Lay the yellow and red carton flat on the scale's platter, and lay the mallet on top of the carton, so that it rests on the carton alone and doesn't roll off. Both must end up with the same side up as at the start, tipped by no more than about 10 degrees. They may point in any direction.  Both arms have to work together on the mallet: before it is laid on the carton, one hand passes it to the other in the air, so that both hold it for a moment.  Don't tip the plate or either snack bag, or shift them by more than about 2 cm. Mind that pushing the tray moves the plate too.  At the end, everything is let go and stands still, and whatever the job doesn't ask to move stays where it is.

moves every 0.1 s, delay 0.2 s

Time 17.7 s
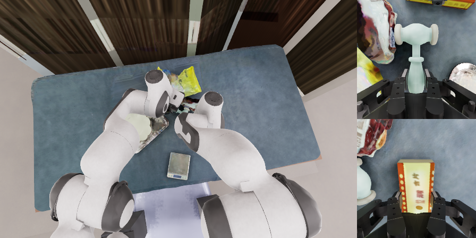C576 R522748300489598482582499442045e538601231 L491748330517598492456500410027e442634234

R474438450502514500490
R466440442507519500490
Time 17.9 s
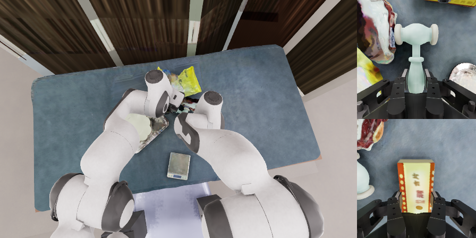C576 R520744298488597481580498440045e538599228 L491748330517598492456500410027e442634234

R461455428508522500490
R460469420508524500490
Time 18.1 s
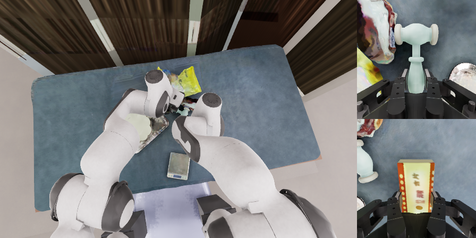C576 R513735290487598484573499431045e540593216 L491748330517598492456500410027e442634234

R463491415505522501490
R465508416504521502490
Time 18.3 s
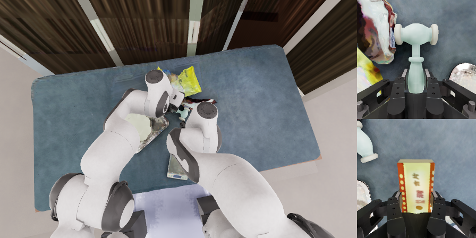C576 R508732282487598488567500426045e541590209 L491748330517598492455500410027e442634234

R478522438503515502490
R489530461502510501490
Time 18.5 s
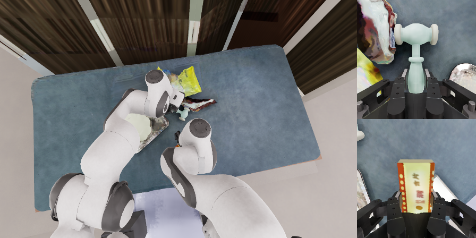C576 R502733269485598490559501419045e542588202 L491748330517598492455500410027e442634234

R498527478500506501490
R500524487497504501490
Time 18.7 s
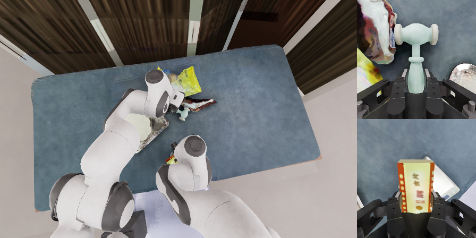C576 R499737260484598492555502416045e541588200 L491748330517598492455500410027e442634234

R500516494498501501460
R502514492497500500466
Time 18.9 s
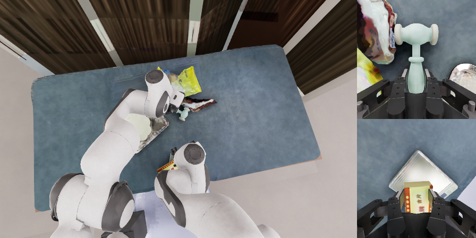C576 R498740259483598493552502415034e539588201 L491748330517598492455500410027e442634234

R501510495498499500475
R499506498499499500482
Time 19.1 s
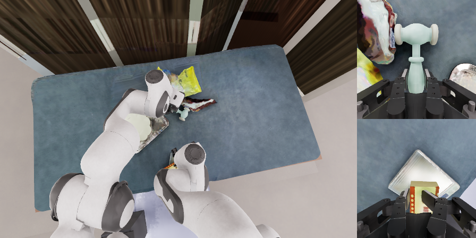C576 R499742257484598491552501414018e538589203 L491748330517598492455500410027e442634234

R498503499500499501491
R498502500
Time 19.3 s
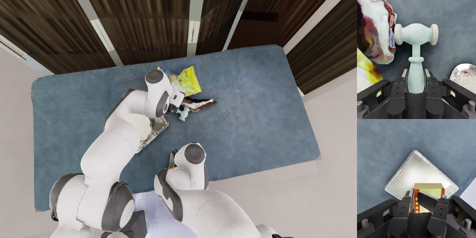C576 R499743257484598490552499414003e538589204 L491748330517598492455500410027e442634234

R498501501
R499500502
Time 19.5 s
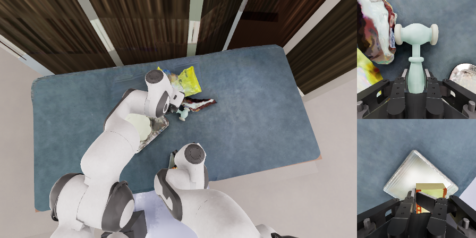C576 R499743256484598490552499415003e537589204 L491748330517598492455500410027e442634234

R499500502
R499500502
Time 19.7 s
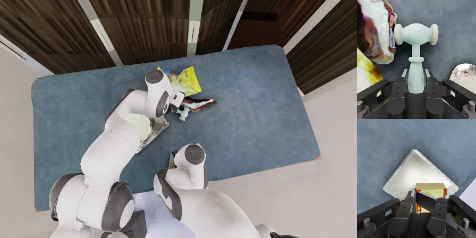C576 R499743256483598490553500415003e537589204 L491748330517598492455500410027e442634234

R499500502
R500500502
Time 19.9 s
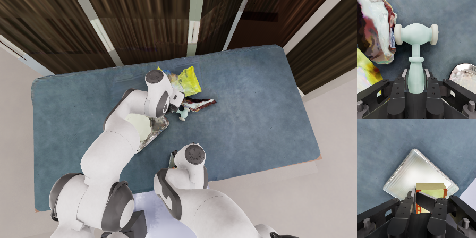C576 R499743256483598490553500415003e537589204 L491748330517598492455500410027e442634234

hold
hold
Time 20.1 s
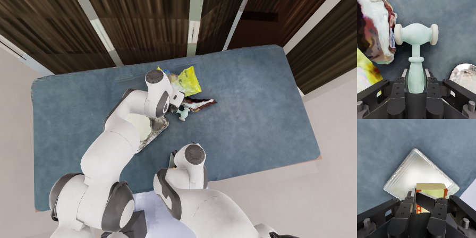C576 R499743256483598490553500415003e537589204 L491748330517598492455500410027e442634234

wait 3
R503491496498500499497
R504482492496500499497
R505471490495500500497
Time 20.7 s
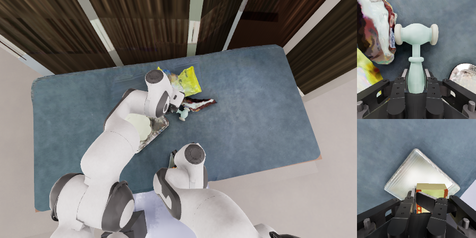C576 R499743257483598490553500415003e537589204 L491748330517598492455500410027e442634234

R505461489495501501497
R502457482496501503540
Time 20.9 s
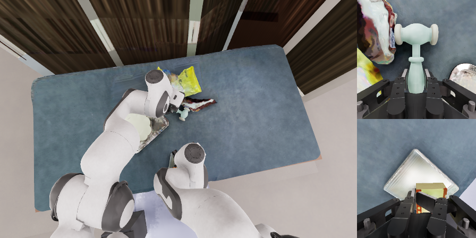C576 R499742256484598488553498416003e538589203 L491748330517598492455500410027e442634234

R500458475496502505540
R498466472498502505540
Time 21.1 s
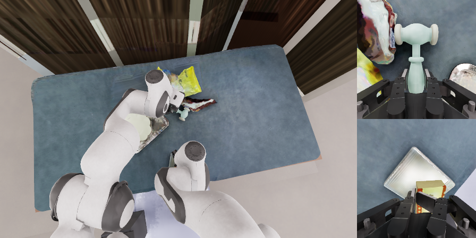C576 R498736255481597485554497416010e542588198 L491748330517598492455500410027e442634234

R497475470501503505540
R499483475501503503540
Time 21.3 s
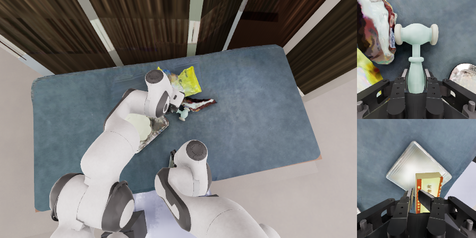C576 R497733254479597484554498416022e545587194 L491748330517598492455500410027e442634234

R500489479500502502540
R502492485500502500540
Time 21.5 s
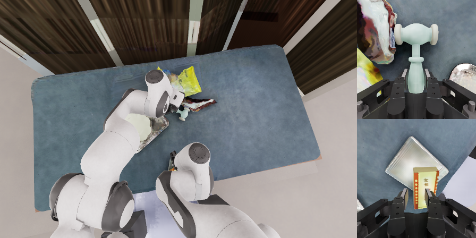C576 R496731251477596485553500415039e547586190 L491748330517598492455500410027e442634234

R502494488500502500537
R502494490500502500529
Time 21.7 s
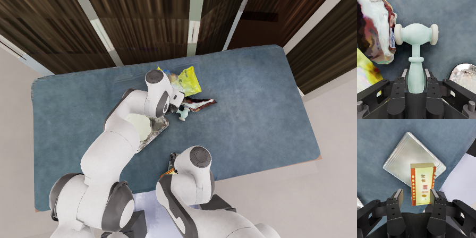C576 R496730250476596486553500415056e548586188 L491748330517598492455500410027e442634234

R502494490500502500521
R501494491500502500512
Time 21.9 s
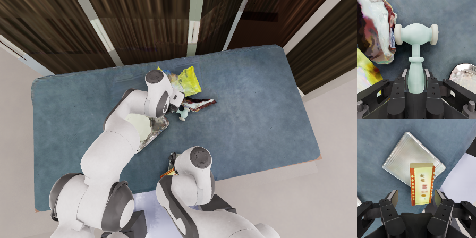C576 R496730250476596486553500415072e549586188 L491748330517598492455500410027e442634234

R501495493
R501496496
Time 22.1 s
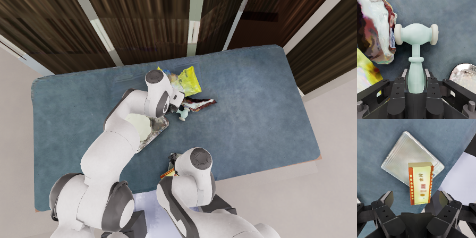C576 R496730248476596486552500415085e549586186 L491748330517598492455500410027e442634234

R501498498
hold
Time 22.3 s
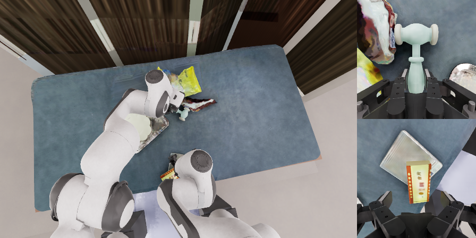C576 R496729247476596487551501414085e550586184 L491748330517598492455500410027e442634234

hold
R501502502
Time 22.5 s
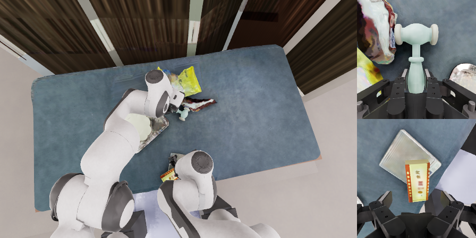C576 R496728247476596486551501414085e551586183 L491748330517598492455500410027e442634234

R501502502
R501502502
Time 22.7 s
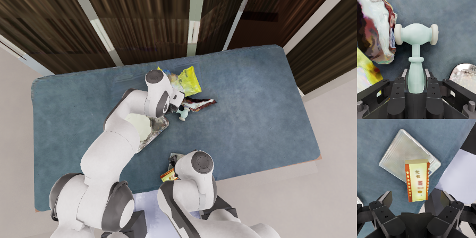C576 R497728247476596486551501414085e551586183 L491748330517598492455500410027e442634234

R501502502
R501502502
R500502502
R500502502
R500502502
R499501502
R499500502
R499500502
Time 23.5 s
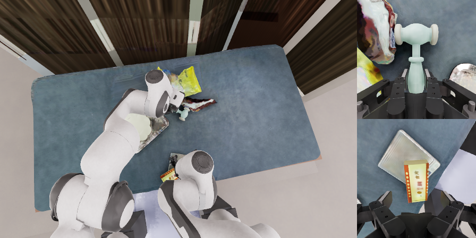C576 R497729247476596486551500414085e551586184 L491748330517598492455500410027e442634234

hold
hold
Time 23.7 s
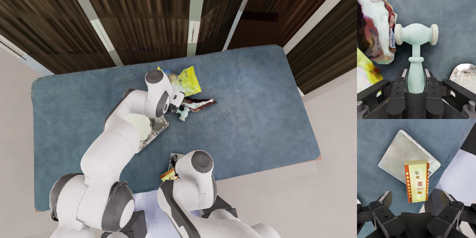C576 R497729247476596486551500414085e551586184 L491748330517598492455500410027e442634234

hold
hold
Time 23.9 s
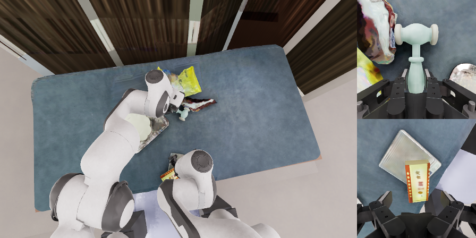C576 R496729247476596486551500414085e550586184 L491748330517598492455500410027e443634234

hold
R497512503502499500500
R494523505505499500500
R491537502504499499500
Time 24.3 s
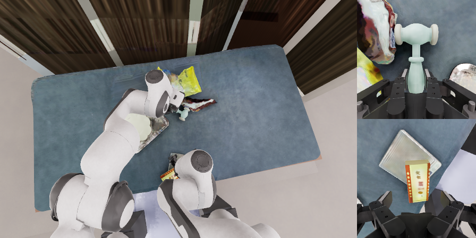C576 R496729248476596487551501414085e550586185 L491748330517598492455500410027e443634234

R488547496
R489543495
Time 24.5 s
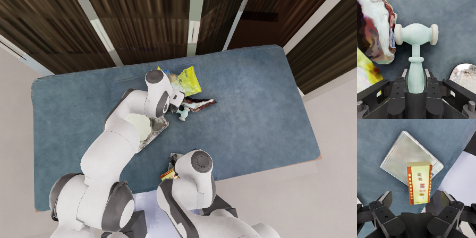C576 R496732248475596488552503414085e547586189 L491748330517598492455500410027e443634234

R491537497
R493524496499500499500
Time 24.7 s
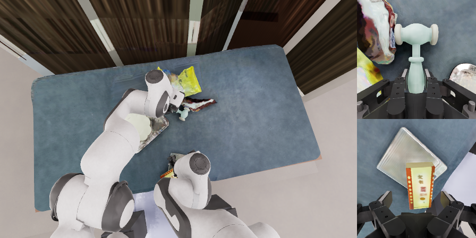C576 R494740246476596488552502415085e541588196 L491748330517598492455500410027e443634234

R493514493498500500500
R495506495
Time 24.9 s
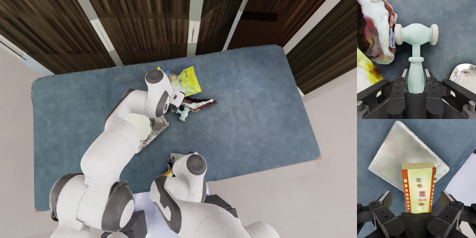C576 R494744245477596486553500415085e537589200 L491748330517598492455500410027e443634234

R495502496
R496500497
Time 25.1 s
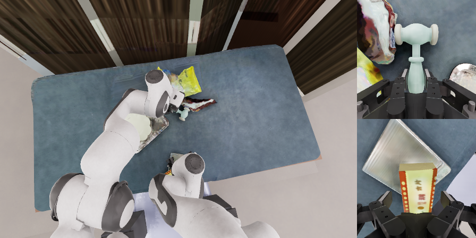C576 R493745245478596485553499415085e536589201 L491748330517598492455500410027e443634234

R496499497
R497499497
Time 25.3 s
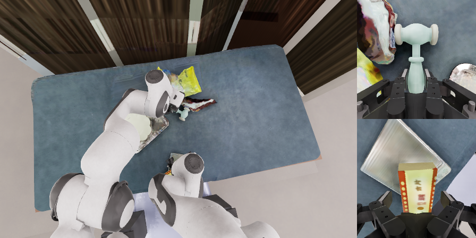C576 R493745245477596485553499415085e536589201 L491748330517598492455500410027e443634234

R497499497
R497500498
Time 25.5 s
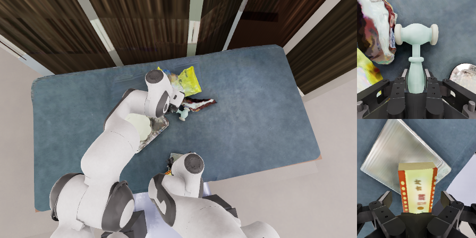C576 R493745245477596485553499415085e535589201 L491748330517598492455500410027e443635234

hold
hold
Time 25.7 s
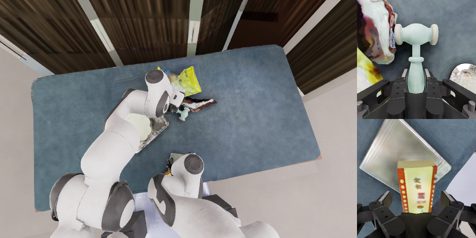C576 R492745244477596485553499415085e535589201 L491748330517598492455500410027e443635234

R502500503
R503500503
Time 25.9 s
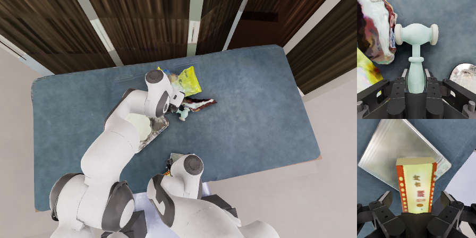C576 R492745244476596485553500415085e535589201 L491748330517598492455500410027e443635234

R502500502
hold
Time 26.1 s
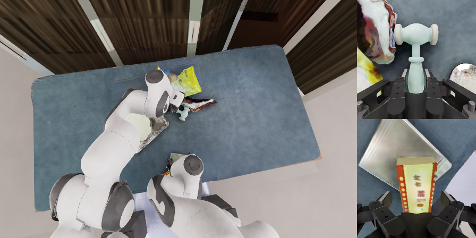C576 R492745244476596485553500415085e535589201 L491748330517598492455500410027e443635234

hold
hold
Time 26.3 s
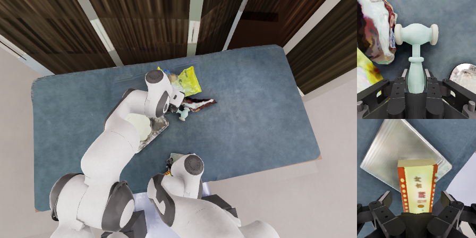C576 R492745244476596486552500415085e535589201 L491748330517598492455500410027e443635234

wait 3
R501500499500500500460
R501500499500500500460
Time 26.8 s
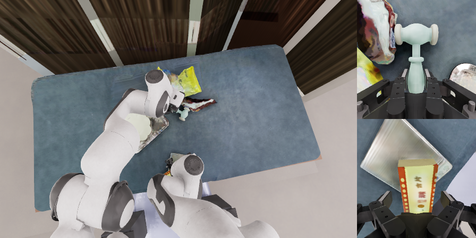C576 R492745244476596486553500415085e535589201 L491748330517598492455500410027e443635234

R501500499500500500460
R501500499500500500460
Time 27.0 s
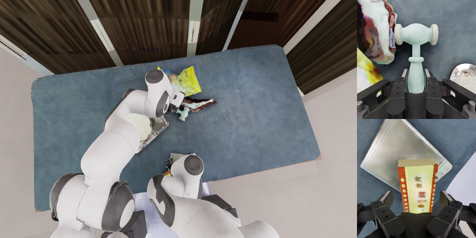C576 R492745244476596486553500415073e535589201 L491748330517598492455500410027e443635234

R501500500500500500460
R501500500500500500460
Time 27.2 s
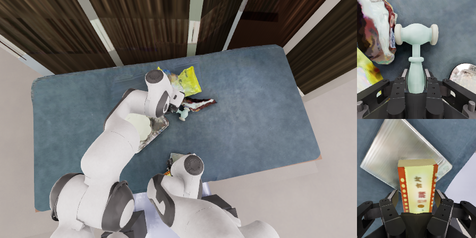C576 R492745244476596486553500415055e535589201 L491748330517598492455500410027e443635234

R501500499499500500460
R501500499500500500460
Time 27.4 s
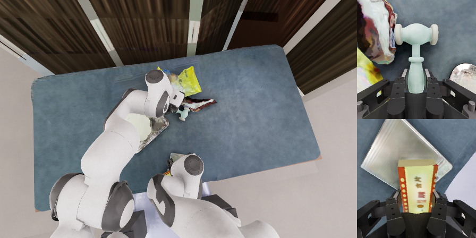C576 R492745244476596486553500415049e535589201 L491748330517598492455500410027e443635234

R501500499500500500460
hold
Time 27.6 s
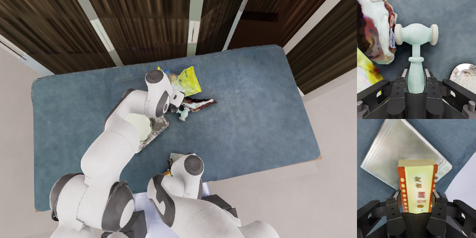C576 R492745244476596486553500415049e535589201 L491748330517598492456500410027e442635234

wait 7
R501493496494499500490
R502485492488499501490
R506481500483500501490
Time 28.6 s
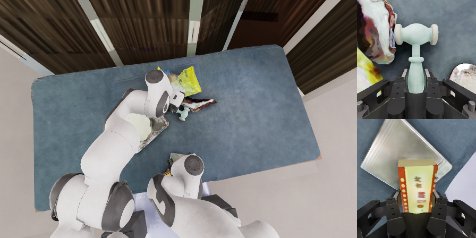C576 R492745244476596485553500415049e536589201 L491748330517598492456500410027e442635234

R509478514482502502490
R511481528486503502490
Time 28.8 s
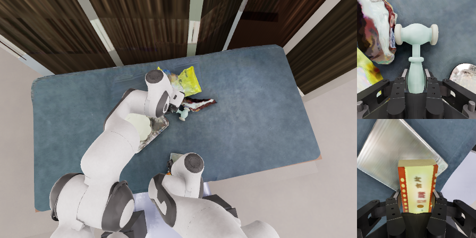C576 R494743241476594475555491417049e538589201 L491748330517598492456500410027e442635234

R512486535490503501490
R512496534494502500490
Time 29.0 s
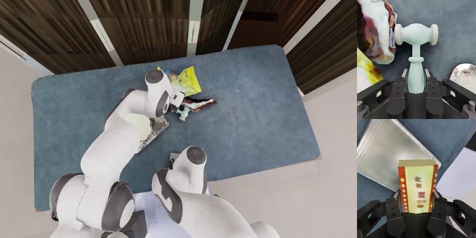C576 R495741243475592470554488417049e539589201 L491748330517598492456500410027e442635234

R511505531496500499490
R508512526498499498490
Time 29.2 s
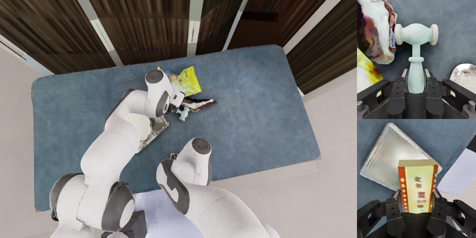C576 R497739248473591468552486416049e540589203 L491748330517598492456500410027e442635234

R505516523499499498490
R503513520500499498490
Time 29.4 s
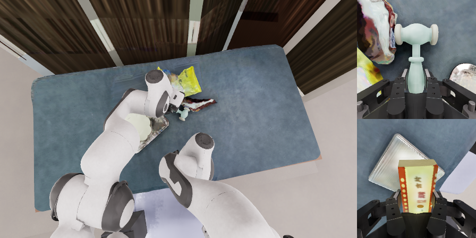C576 R499740251473591468552486416049e539589206 L491748330517598492456500410027e442635234

R502509520502499498490
R501505518
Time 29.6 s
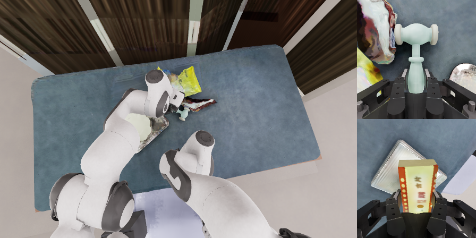C576 R499742252473591468552485416049e538590207 L491748330517598492456500410027e442635234

R500502516
R500501513
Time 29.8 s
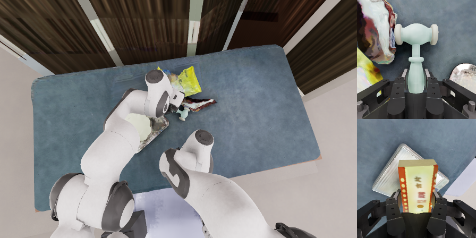C576 R500743254474591469552486416049e537591209 L491748330517598492456500410027e442635234

R500501512
R500501512
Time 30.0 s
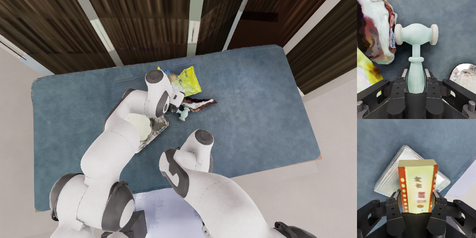C576 R500743254474591469552486416049e537591209 L491748330517598492456500410027e442635234

R500501512
R500502510
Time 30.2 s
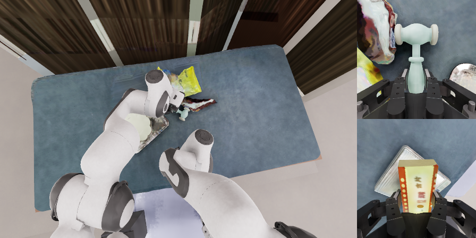C576 R500743254474591469552486416049e537591209 L491748330517598492456500410027e442635234

R501502507
R501502503
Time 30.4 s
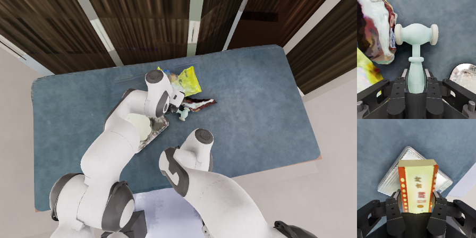C576 R500743256474592470552487415049e537591210 L491748330517598492456500410027e442635234

hold
R499500498
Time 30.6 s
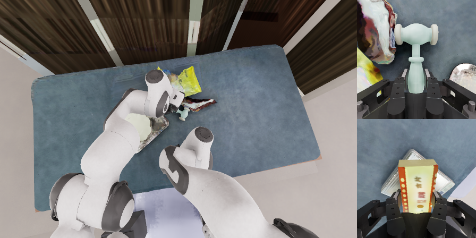C576 R500744257475592470552487416049e537591211 L491748330517598492456500410027e442635234

R498499497
R499498498
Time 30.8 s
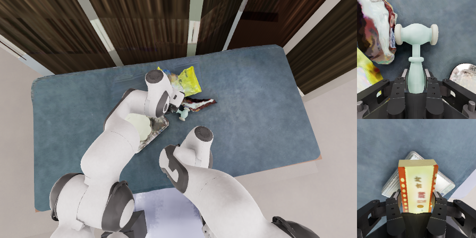C576 R500744257475592470552486416049e536591211 L491748330517598492456500410027e442635234

R499498498
R500498499
